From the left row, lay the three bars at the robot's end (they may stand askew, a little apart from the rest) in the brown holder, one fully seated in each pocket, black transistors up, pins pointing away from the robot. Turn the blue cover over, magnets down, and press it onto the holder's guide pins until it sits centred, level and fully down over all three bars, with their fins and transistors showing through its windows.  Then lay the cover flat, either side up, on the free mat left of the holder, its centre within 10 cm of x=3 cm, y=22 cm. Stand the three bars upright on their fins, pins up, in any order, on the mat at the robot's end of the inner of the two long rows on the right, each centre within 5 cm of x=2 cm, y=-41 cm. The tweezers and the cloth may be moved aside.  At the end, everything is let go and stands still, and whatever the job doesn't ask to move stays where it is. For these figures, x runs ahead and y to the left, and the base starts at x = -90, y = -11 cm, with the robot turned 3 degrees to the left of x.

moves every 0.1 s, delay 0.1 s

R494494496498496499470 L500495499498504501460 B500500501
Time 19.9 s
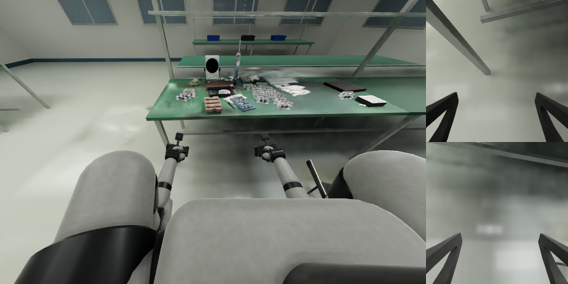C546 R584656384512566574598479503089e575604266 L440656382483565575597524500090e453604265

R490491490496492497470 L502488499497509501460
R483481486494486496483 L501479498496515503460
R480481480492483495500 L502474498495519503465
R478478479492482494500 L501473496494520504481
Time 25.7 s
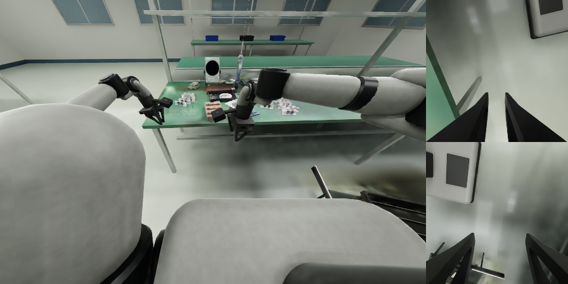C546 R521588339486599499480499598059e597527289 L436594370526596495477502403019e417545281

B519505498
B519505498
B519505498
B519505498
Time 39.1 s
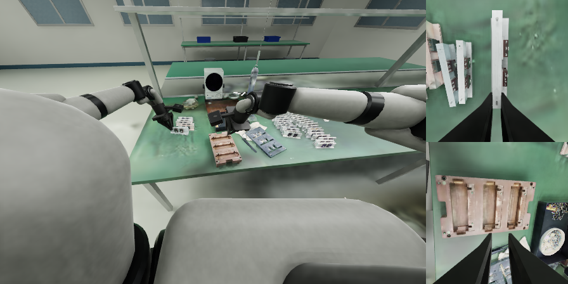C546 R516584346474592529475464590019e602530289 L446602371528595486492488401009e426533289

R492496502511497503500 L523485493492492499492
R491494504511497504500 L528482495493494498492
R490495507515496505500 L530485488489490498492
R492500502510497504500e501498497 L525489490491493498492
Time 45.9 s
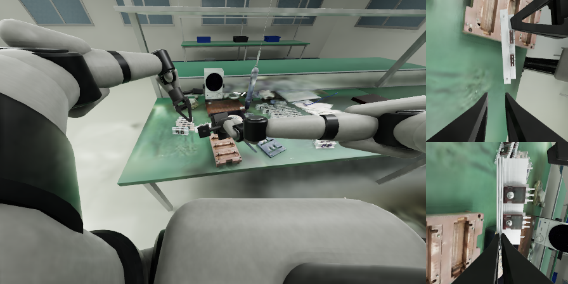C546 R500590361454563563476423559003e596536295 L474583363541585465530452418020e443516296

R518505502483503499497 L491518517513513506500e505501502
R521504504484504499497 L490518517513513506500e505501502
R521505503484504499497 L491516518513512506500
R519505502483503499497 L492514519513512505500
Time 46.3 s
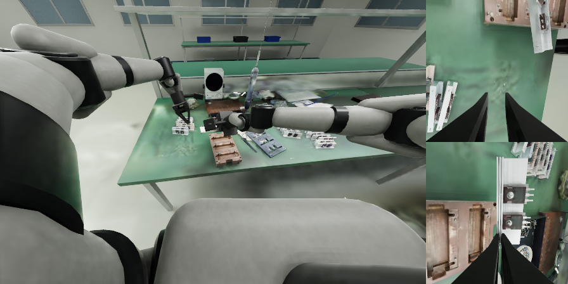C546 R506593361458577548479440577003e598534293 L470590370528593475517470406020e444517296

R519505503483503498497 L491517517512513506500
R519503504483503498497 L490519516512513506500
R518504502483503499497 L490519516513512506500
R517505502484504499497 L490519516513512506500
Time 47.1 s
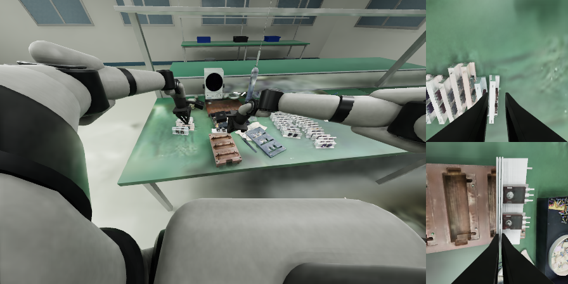C546 R519599362464591520484473595003e598532293 L465600381512599497492498400020e443520297

R502509499497500498497 L497516501
R502508499497500498497 L500512502502502501500
R501508499497500499497 L500510502
R501507499 L499510501
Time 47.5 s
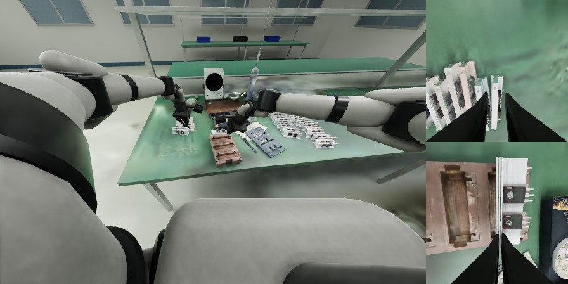C546 R519601363465592517484476596003e597532294 L463604382511599499490500400020e443523298

R502508499498500499497 L499511501501501501500
R502508499498500498497 L500511502502502501500
R501506499 L500508502
R499503498 L500505501
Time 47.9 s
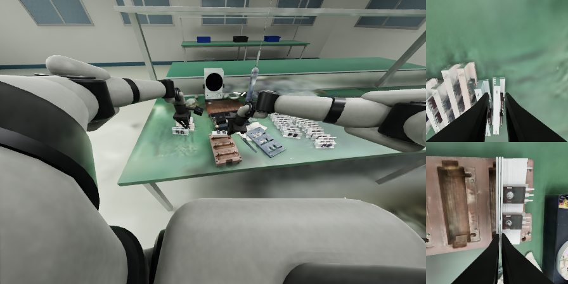C546 R519603363467593516484478596003e597533295 L463607382510599500489501401020e443524298

R500502499 L500503500
R501502499 L500502500
R501502499
R501502499
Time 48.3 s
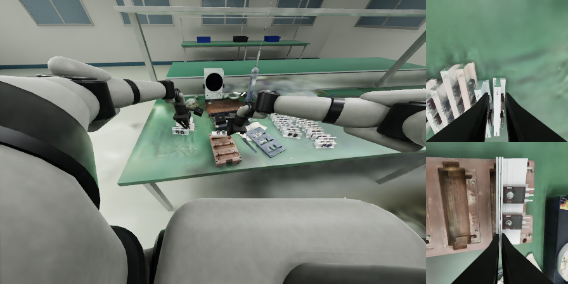C546 R519603362467593516484478596003e596533295 L463608382510599500489501401020e443524298

R501502499
hold
hold
hold
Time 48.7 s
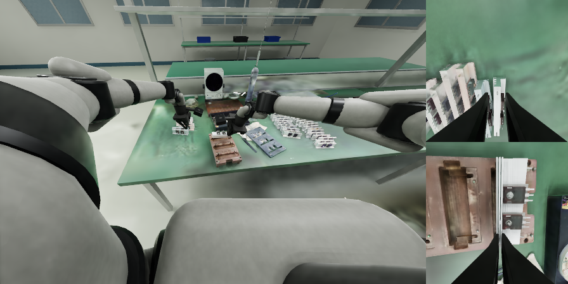C546 R519603362467593515484478596003e596533295 L463608382510600500489501401020e443525298

hold
R499503500500500497497
R499506500500500493497
R497504500500500495497
R497500500501500498497
R500502501501500498497
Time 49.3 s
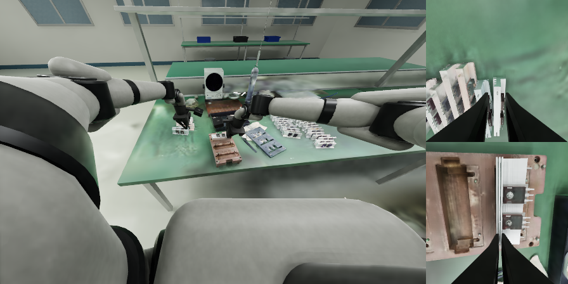C546 R519606362473595515483480597003e594534297 L463608382510600500489501401020e443525298

R502502501
R502501500500500498497
R503499500498500497497
R504499500497499496497
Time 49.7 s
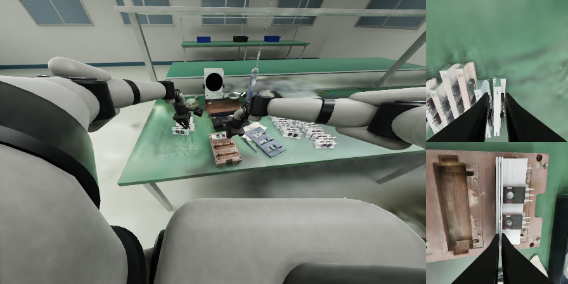C546 R519607362475596514482481597003e593533297 L463608382510600500489501401020e443525298

R504499500496499496497
R503499499494499496497
R502500500492499495497
R501501500490499494497
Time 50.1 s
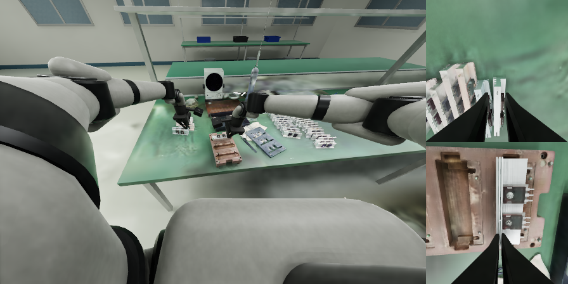C546 R520607362480598508480488597003e590532299 L463608382510600500489501401020e443525298

R500503500492499494497
R500505500495499494497
R500506500498500495497
R500500500500500500497
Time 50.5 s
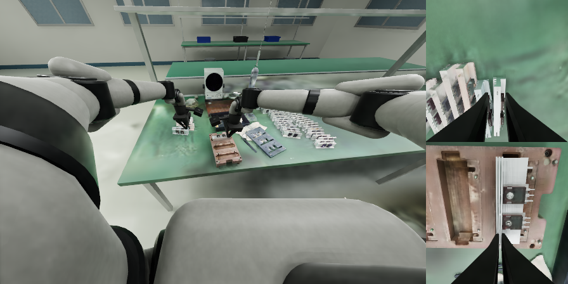C546 R520607362487599499479499598003e585531302 L463608382510600500489501401020e443525298

R500500500500500500497
hold
hold
hold
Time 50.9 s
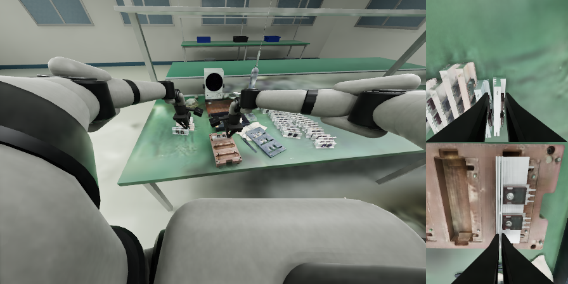C546 R520607362488599498479499598003e584531302 L463608382510600500489501401020e443525298

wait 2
R500499500
R501499499
R502499498
R502500497
R501501498500500499497
R500503498500500498497
R500504498500501496497
R501505497500501496497
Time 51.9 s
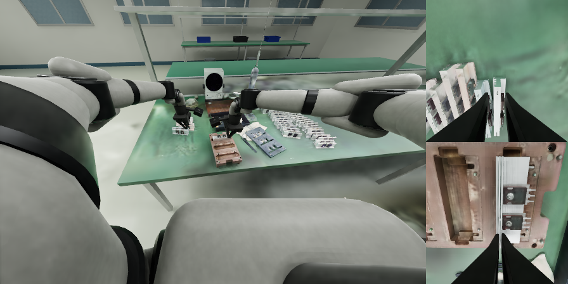C546 R521607362489599499480499598003e584530302 L463608382510600500489501401020e443525298

R500505497499500496497
R500504498499500497497
R500503497
R500502498
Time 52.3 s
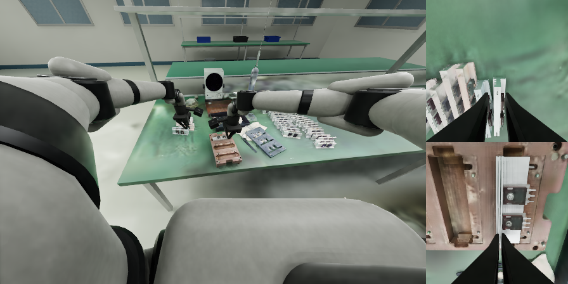C546 R520609362493600500480499598003e582530303 L463608382510600500489501401020e443525298

R501501498
R501501498
R501501498
R501501498
R501501498
R500501498
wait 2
R501501499500500499514 L500503500
R500501499500500499513 L500506500
R500501500500500500511 L499507500
R498498503 L499507500
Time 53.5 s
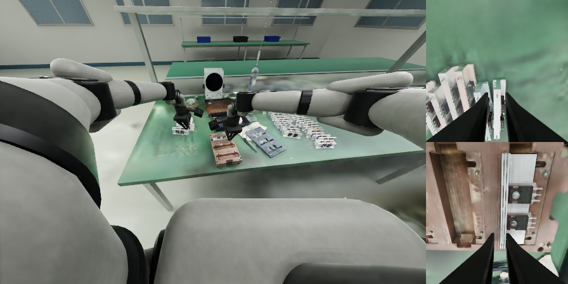C546 R521609361496600498480501598014e582530303 L463609382510599500488501401020e443525299

R498498503 L497507501
R499498502 L497506501
R499499502 L498506501
R499499502 L498506501
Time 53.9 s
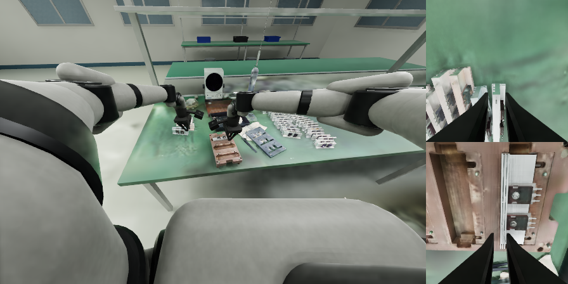C546 R521609361495600498480501598014e582530303 L463612382510600500488501401020e443527299

L498506501
L498506501
L498507501
L498506501
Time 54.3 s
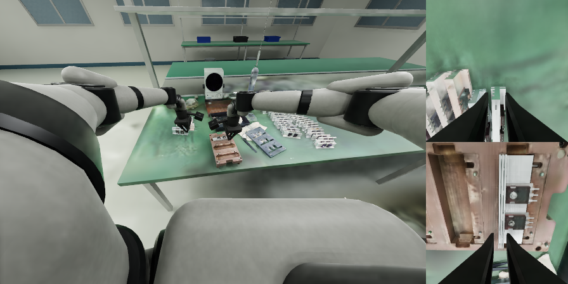C546 R521609361495600499480500598014e582530303 L463615382510600500488501401020e443528300

L498504501
L498501502
L498500502
L498500501
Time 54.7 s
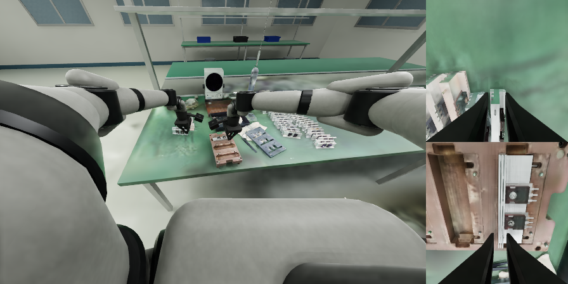C546 R521609361495600499480500598014e582530303 L463616382510600500488501401020e444529300

L498499501500500501480
L498499501500499501480
L499499501500499500492
L499500500500500500492
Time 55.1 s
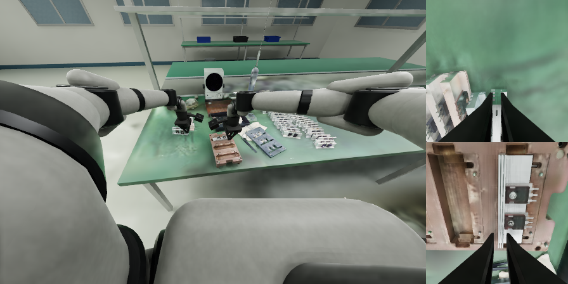C546 R521609361495600499480500598014e582530303 L463616382509600500488501401009e444529300

L499500500500500500492
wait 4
L500499499500497500492
L499498499500494500492
L501498498500492500492
L501498499500492500492
L499499499500493500492
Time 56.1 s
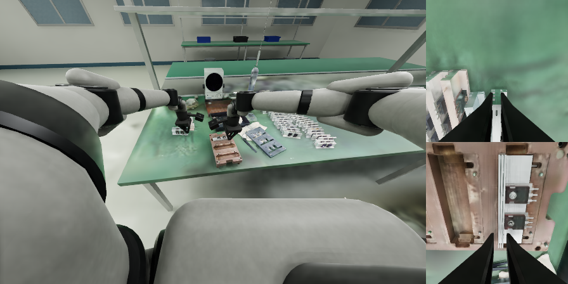C546 R521609361495600499480500598014e582530303 L463616381509600500496500400009e444529300

L499500499501495500492
L501500499501498500514
L500499500501499500512
L500499500500499499511
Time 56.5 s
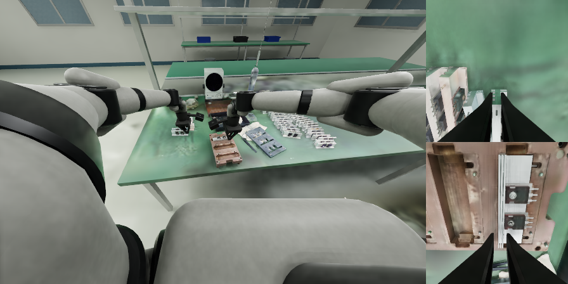C546 R521609361495600499480500598014e582530303 L463616381509600501501501400014e444528300

hold
hold
hold
L494485500500500499500
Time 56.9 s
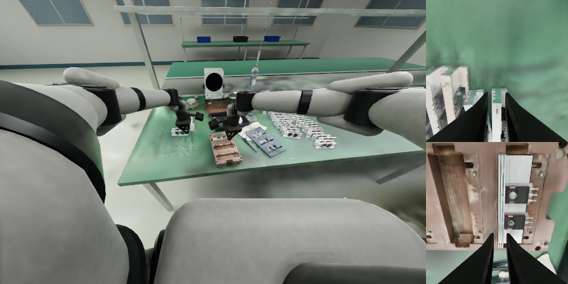C546 R521609361495600499480500598014e582530303 L463616381509600501502501400020e443528299

L488470500500500497500
L474475500500500495500
L469488501501500493500
L469502497499499494500
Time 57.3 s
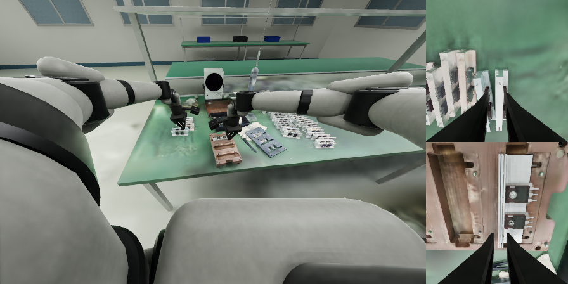C546 R521609361495600499480500598014e582530303 L458607382515599503501503400020e440525297

L479506495498499496500
L486504497499500496500
L489502499499501496500
L487502499499500497500
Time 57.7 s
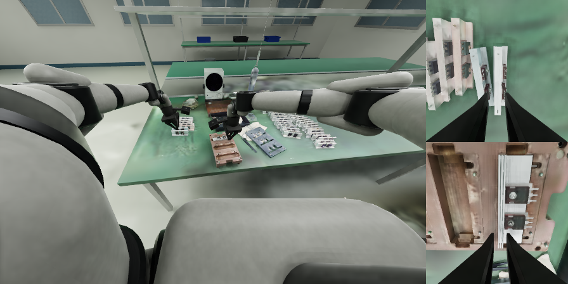C546 R521609361495600499480500598014e582530303 L449608381521598502501502400020e437526295

L487505497499499498500
L491504498499500498500
L492503499
L491502499499500498500
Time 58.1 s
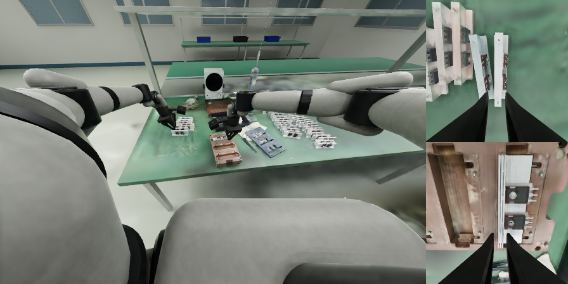C546 R521609362495600499480500598014e582530303 L445609381524597502502502400020e436528295

L492503498
L492503498499500499500
L495503498
L497502498
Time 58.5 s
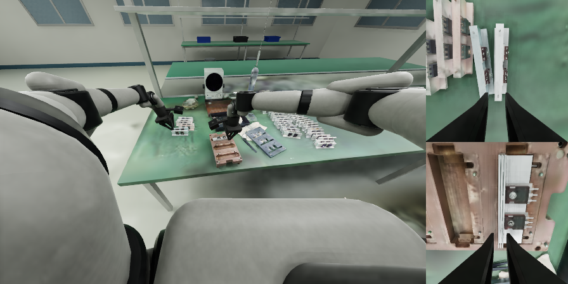C546 R521609362495600499480500598014e582530303 L443609381527596502503502400020e435529295

L498501498
L498501498
L499501499
hold
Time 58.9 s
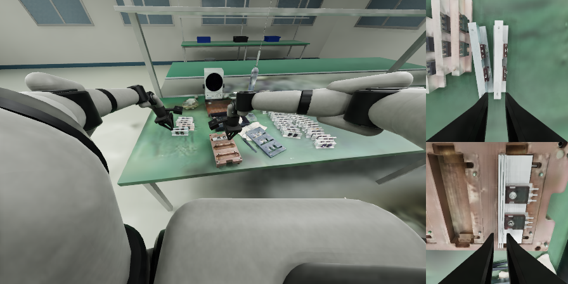C546 R521609362495600499480500598014e582530303 L442609381526596502503501400020e435529295

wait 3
L500502499
L499504498500502499500
L498507498
L498508499
L499506500
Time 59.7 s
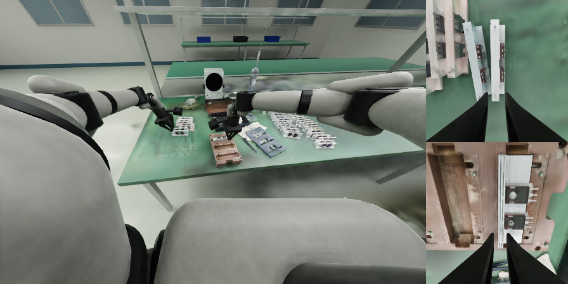C546 R521609362495600499480500598014e582530303 L442611380527596501500501400020e435530295

L500506501
L500506502
L501506501
L503506502
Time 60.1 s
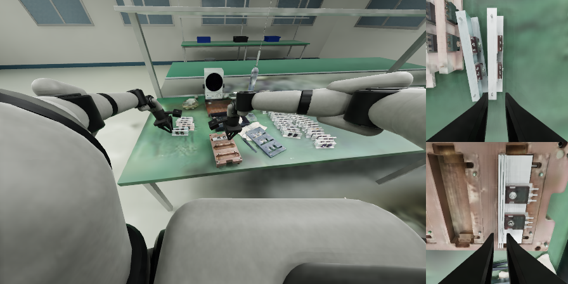C546 R521609362495600499480500598014e582530303 L441614379527596500501500400020e435531295

L503507503
L503506502
L502504502
L502501502
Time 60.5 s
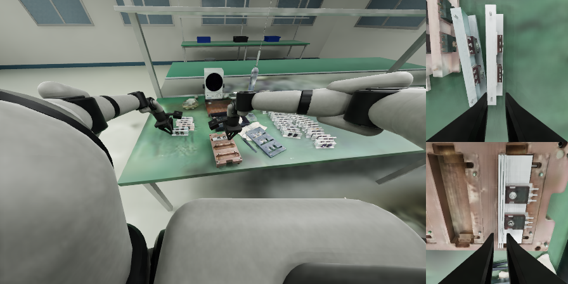C546 R521609362495600499480500598014e582530303 L441615379527596500501500400020e435532296

L502501502
L502501502
L501501502501499500480
L502501502501500500480
L502500501500500500492
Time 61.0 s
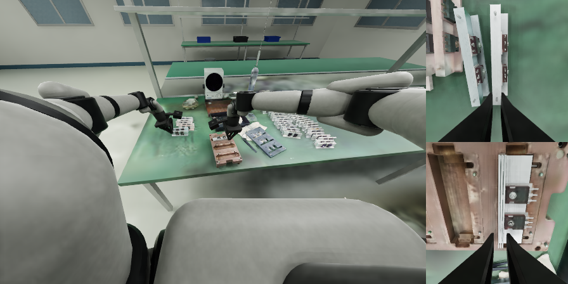C546 R521609362495600499480500598014e582530303 L441615380527596501501501400009e435532296

L501500501500500500492
L502500501500500500492
hold
hold
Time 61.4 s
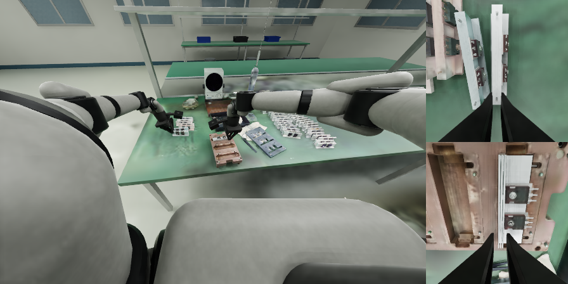C546 R521609361495600499480500598014e582530303 L442615380527596501501501400009e435532296

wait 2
R500492500 L500500498
R500485500 L500499497
R497475499504499502505 L499489495
R495469499509498504505 L500478494
R494475497514497505500 L500469494499498500492
R494483496516497506500 L501466493498497500492
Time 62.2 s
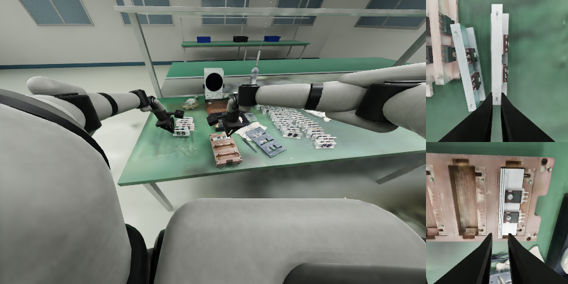C546 R518600361491599507477491597018e585526301 L444612378527596500500500400009e434529294

R493487494516496507500 L513472488493495498492
R494488494516496507500 L522479483488492497492
R499496496509499503500 L516489488492495498492
R499496496510499503500 L518488489492495498492
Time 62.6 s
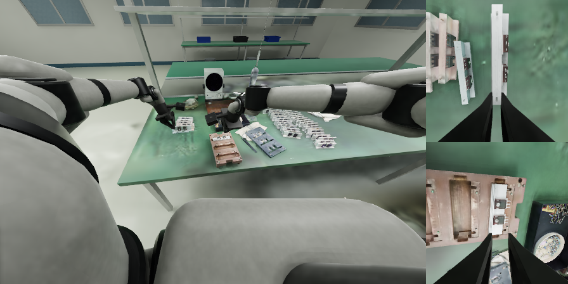C546 R514593359480594528473467591018e592525296 L448602374529596494509491401009e434523292

R495492496514497505500 L525487484488492497492
R491490491516495507500 L534483481486491496492
R493491493516496506500 L536482483487492496492
R493491493516496506500 L533482482486492496492
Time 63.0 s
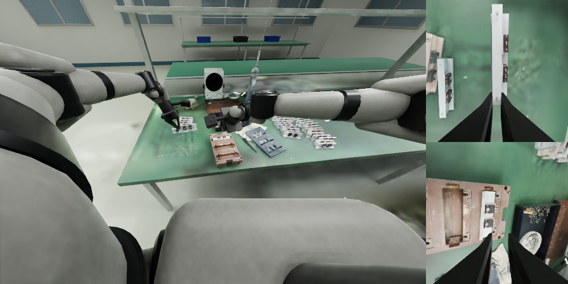C546 R511589358471584545473448581018e597526293 L458598368534593483519475405009e436520292

R492490492516495507500 L532483481486491496492
R496495495509497504500 L521489488492495497492
R498498496507498503500 L519490489493496498492
R495495497510498504500 L518490488491495498492
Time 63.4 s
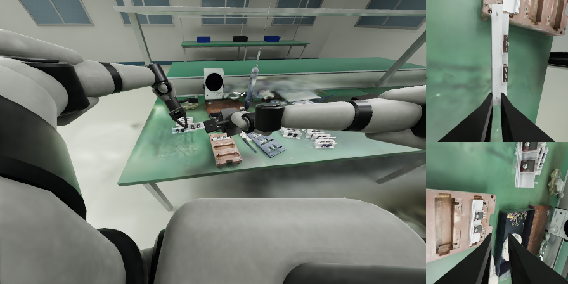C546 R508584356462572558474431568018e600528290 L468593363539588473528461412009e439517293

R494496494510497504500 L521489487491495497492
R496499495505498502500 L515492492495498497492
R496501501503499501500 L510493493495498498492
R494504504503499502500e495499504 L510493493495497499492
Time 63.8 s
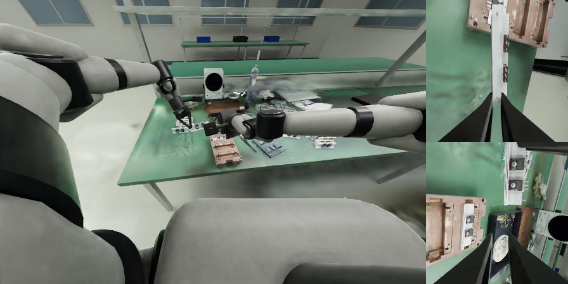C546 R506582355458564564475423559018e601529289 L474590360543584468531453418009e440516294

R493506504503499502500e494499505 L512493493495497498492
R496505504502499500500 L509494495496498498492
R495500504503499501500 L508495494496498498492
R495500505503499501500 L509495494496498498492
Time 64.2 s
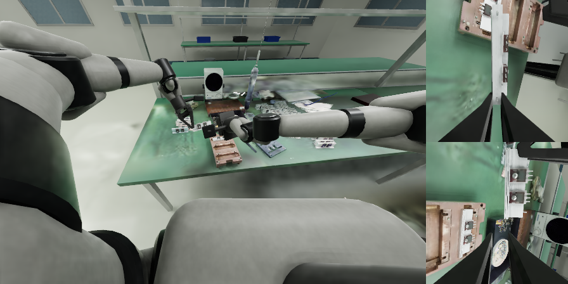C546 R504584356455561565476421557018e599530290 L477589358545582465534448422009e442516295

R496502505503499501500 L508494495496498499492
R496503504 L509494495496498498492
R497503502 L507495496498499498492
R499503500 L502497497e504495499
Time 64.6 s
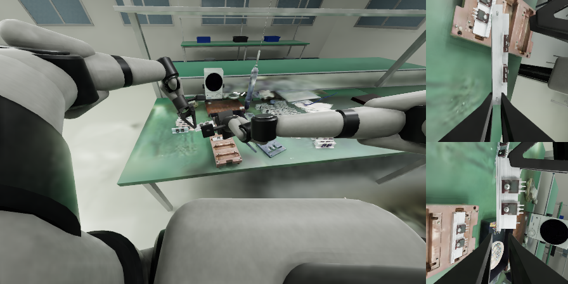C546 R502584357453558567476419553018e599530291 L480588356547580463535445425009e443515295

R501502501 L500498498e504495499
R501502501 L500498501
R501502501 L502497502
R501502501 L502497501
